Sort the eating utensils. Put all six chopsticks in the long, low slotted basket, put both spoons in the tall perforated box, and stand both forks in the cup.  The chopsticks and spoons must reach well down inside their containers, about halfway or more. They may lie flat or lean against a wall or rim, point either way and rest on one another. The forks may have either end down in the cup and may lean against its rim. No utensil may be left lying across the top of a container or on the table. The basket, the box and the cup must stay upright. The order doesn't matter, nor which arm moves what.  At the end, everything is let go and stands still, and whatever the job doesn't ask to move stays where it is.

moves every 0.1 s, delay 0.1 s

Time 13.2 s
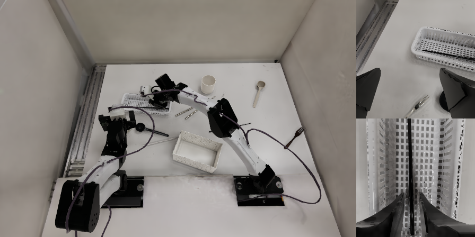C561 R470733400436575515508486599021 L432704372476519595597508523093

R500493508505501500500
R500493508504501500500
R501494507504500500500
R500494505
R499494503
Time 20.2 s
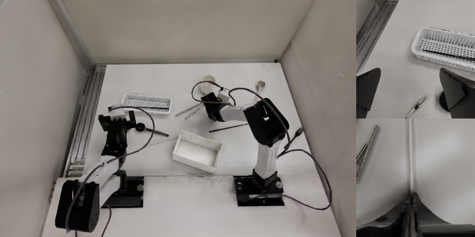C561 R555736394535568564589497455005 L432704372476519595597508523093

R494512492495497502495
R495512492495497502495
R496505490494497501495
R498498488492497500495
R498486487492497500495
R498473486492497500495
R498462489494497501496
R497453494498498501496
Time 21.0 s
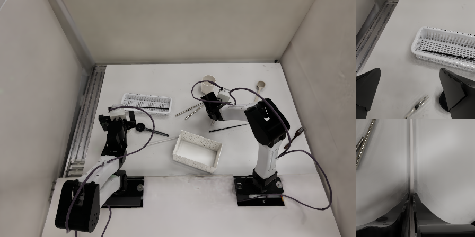C561 R555736391534572560590493457004 L432704372476519595597508523093

R494449504503499503496
R492449511507500504496
R493458511508500504496
R495465510507500503496
R495469509507500503496
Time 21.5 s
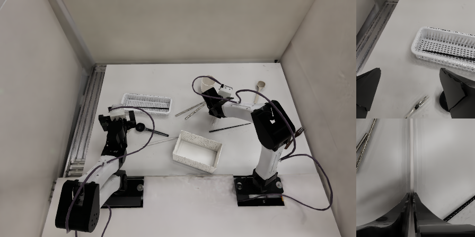C561 R555730390533575557590492458004 L432704372476519595597508523093

R495469510507500503496
R495468511508501503496
R494468512509501503496
R495470512508501503496
R497479508506501502496
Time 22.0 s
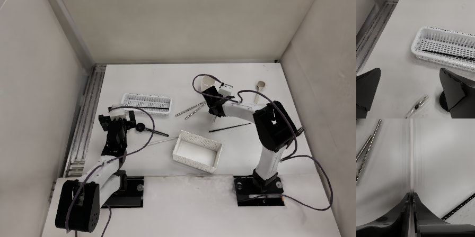C561 R553724391531574560591496458004 L432704372476519595597508523093

R500491503503501500496
R502501499
R503504498
R503504498
R502504498
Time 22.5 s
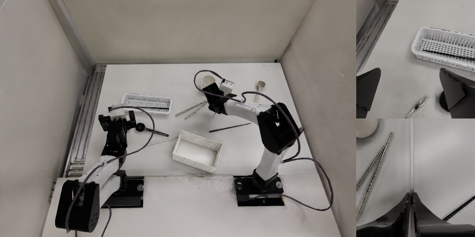C561 R553721393531572562590498457004 L432704372476519595597508523093

R502504498
R501504498
R501504498
R501504498
R501504498
R501504498
R501504499
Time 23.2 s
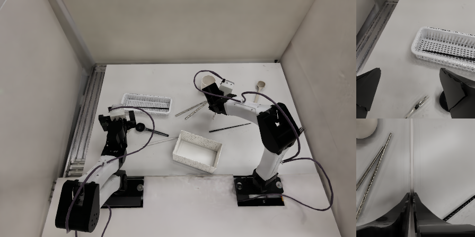C561 R553721392531572562590498457004 L432704372476519595597508523093

R500503499
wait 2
R502497497498499498496
R504492493496499497496
R502477490493496496496
R498461490491493496496
R479440497491483499496
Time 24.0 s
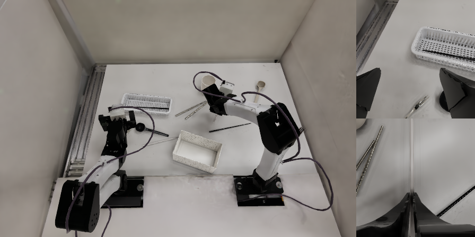C561 R555721390534574558590492458004 L432704372476519595597508523093

R464427501491474502496
R441433504490459504496
R426445505489449504496
R413468506490440502496
R404490509492434500496
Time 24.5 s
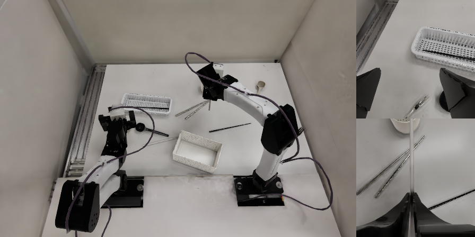C561 R537697395511578562599494490004 L432704372476519595597508523093

R403509507496431499496
R403513507500430500496
R403511509506431504496
R400506513512431508496
R404507514515435510496
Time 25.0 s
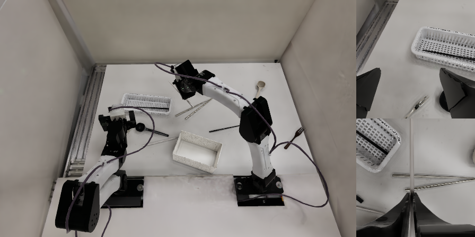C561 R504705397470583547579494561004 L432704372476519595597508523093

R408510513517439511496
R418513512517447512496
R426514511516453513496
R442519511513465512496
R453522513511475511496
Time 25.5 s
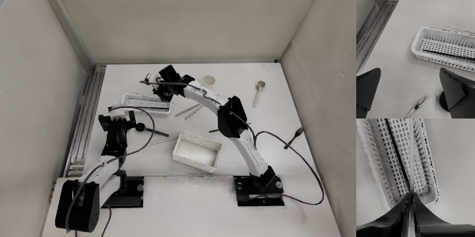C561 R477718402442577528532489594004 L432704372476519595597508523093

R469523508507484509496
R478521505504489507496
R483512502503492507495
R487514499501493505495
R490513497500493504518
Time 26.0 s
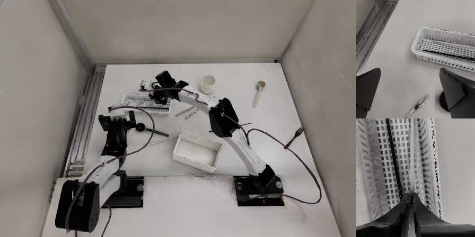C561 R470728405436573526522485596004 L432704372476519595597508523093

R492514495499493503518
R493513494498493502516
R492507495499493503500
R491499496500493504500
R490495497501493505500
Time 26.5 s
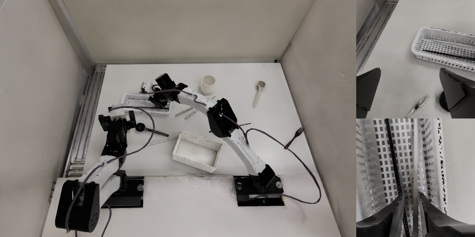C561 R471734404437574524521487597021 L432704372476519595597508523093

R491494497501494505500
R492495499501496504500
R495496500501498503500
R497498500
hold
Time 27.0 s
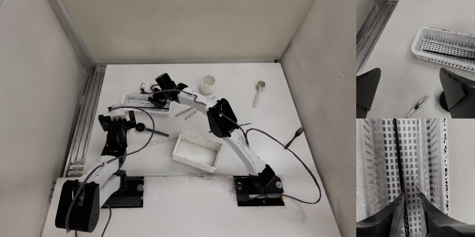C561 R468732404433572521516487598021 L432704372476519595597508523093

hold
hold
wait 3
R502501500
R502501500
R502501500
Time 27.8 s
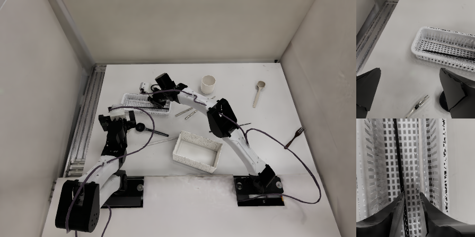C561 R468732404433571521516487598021 L432704372476519595597508523093

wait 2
R501498502
R500497502
R500497502
R501492501 L499506496496500500500
R501486500 L497511492491499501500
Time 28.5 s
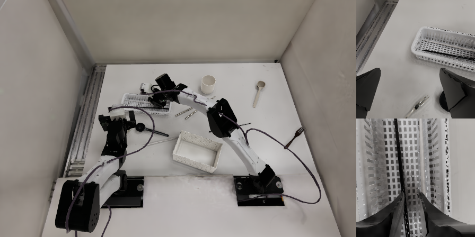C561 R468733403433572521516487598021 L432704372476519595597508523093

R501472500501500501500 L495514485486499500500
R501457500502500502500 L492512481483498500500
R501439495502502503500 L489505474479497498500
R500422491503504505500 L487502467475496496500
R499420471500508503518 L486496460472496493500
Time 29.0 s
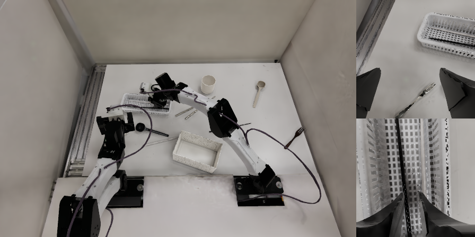C561 R469728402435573521517488598021 L428704366472533590596512526093

R498426452497510501518 L486493454469496489500
R501452430492511497513 L485489453470495486500
R504478419488510493500 L486485454472495483500
R508502426489509492500 L487485459477494483500
R510513439491508493500 L489486465480495483500
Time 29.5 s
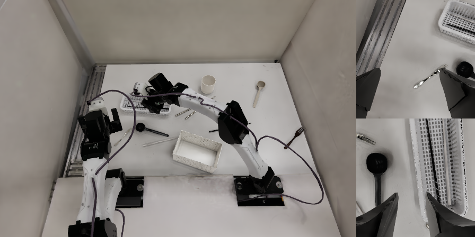C561 R467711381437575521522491597039 L418692355466553578593508535093

R512519459494507495500 L492490475485495487500
R509518476498505499500 L492490484491496491500
R505510491500504501500 L499494490495499495500
R504505497501503502500 L502497494497502496500
R499492501502503503500 L504498497498503498500
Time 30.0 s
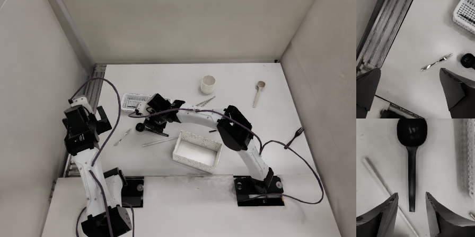C561 R473725364448584515525498597039 L412688348466567566590502545093

R497488502502502504500 L504497499499503498500
R497485502501502504500 L503496500
R497485501501502504500 L503496500
R498485501501501503500 L502496500
R499486501501501503500 L501498500
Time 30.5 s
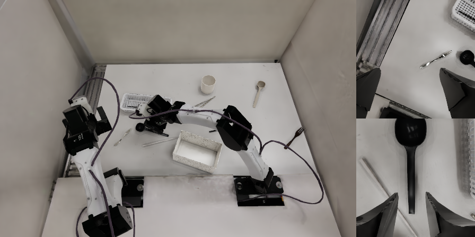C561 R473726364447583516526497597039 L413687347468568566590501543093

R499486501501501503500
R499489500
R499493500
hold
R501504499
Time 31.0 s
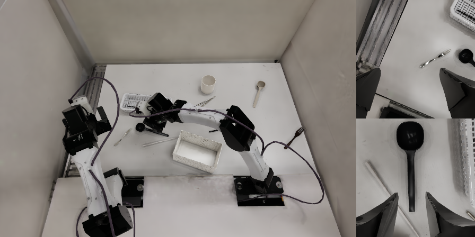C561 R472721365444581518527497596039 L413687347469568566591501542093

R501505499
R501505499
R501504500
R500503500
R500503500
R500502501
R500502500
R500502500
R497507502501500501500
R495512504503500503500
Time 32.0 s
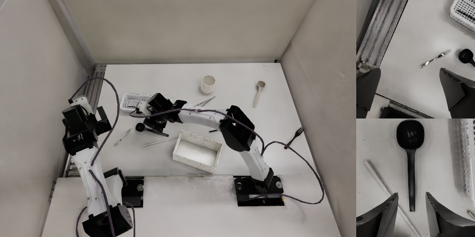C561 R472722364445581518527497596039 L413687347469568566591501542093

R498526502502500502500
R501538499
R502538499500500499500
R501535499
R499529500
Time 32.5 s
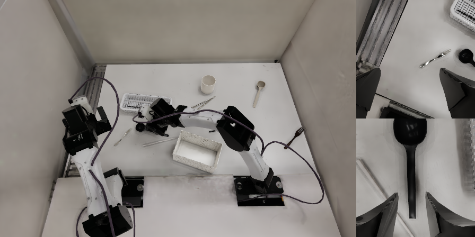C561 R473730364444580519527496596039 L413687347469568566591501542093

R499524500
R499521500499500499500
R500521499
R501520499
R502519498498500497500
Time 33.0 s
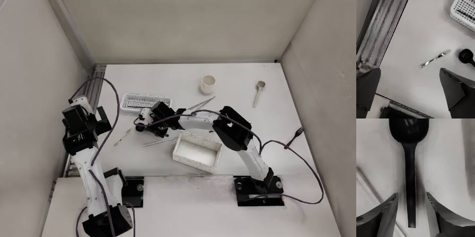C561 R473735364443580519527496596039 L413687347469568566591501542093

R502517499499500497495
R502516499499500498495
R501514499499500498491
R501513499499500498494
R502514498499500498488
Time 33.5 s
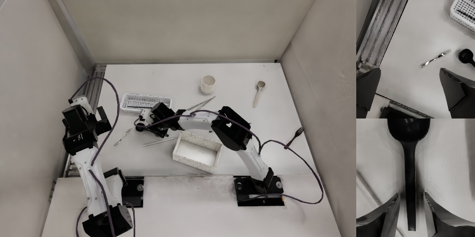C561 R473737364443580519527496596032 L413687347469568566591501542093

R502514498499500498492
R502513498499500498487
R503513498498500497492
R504513497498500497479
R505513498498500497484
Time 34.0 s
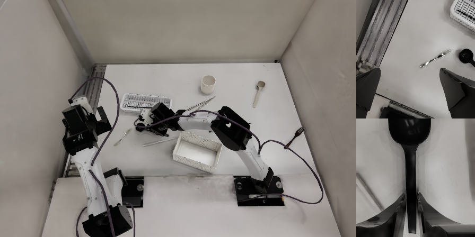C561 R472737364442579519527496596013 L413687347469568566591501542093

R506513498498500496487
R506512498498500496487
R506513498498500496487
R508506497498500495490
R510499495497500494490
R511487495497500494490
R512475494496500494490
R510464495497500495490
R506453497
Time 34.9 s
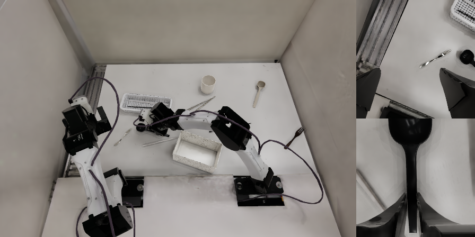C561 R473737363445582517527498596013 L413687347469568566591501542093

R501449501501500501490
R497446503503500504490
R494449505504500507490
R492449506505499508490
R490449507506499509490
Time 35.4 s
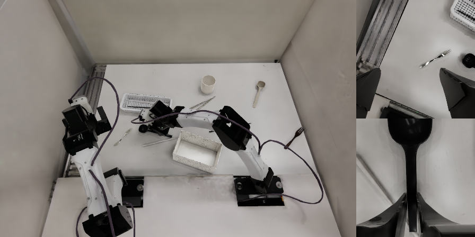C561 R477735361452586514527500596013 L413687347469568566591501542093

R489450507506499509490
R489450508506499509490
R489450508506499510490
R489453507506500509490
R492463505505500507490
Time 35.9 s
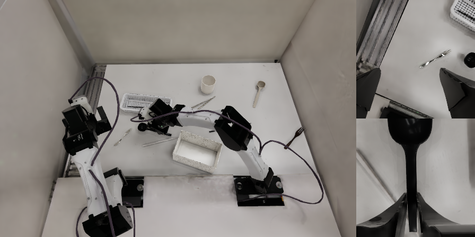C561 R475730362449585515527499596013 L413687347469568566591501542093

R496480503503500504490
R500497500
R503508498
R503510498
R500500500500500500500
